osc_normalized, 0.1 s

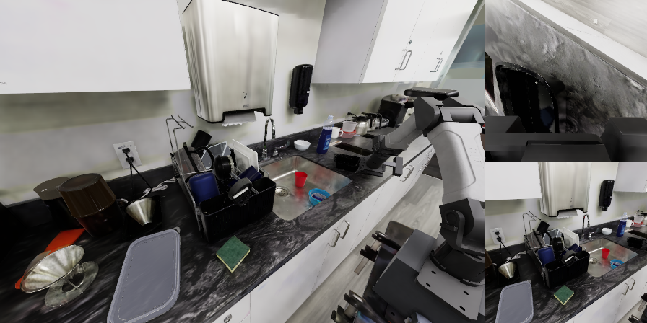R 361 -461 176, 28 -51 -81, -39 72 -58, 39. Camera 84 463 620, 75 -47 -47, -53 -84 -1

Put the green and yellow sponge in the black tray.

[-0.008, 0.019, 0.045, -0.005, -0.002, 0.001, -0.03]
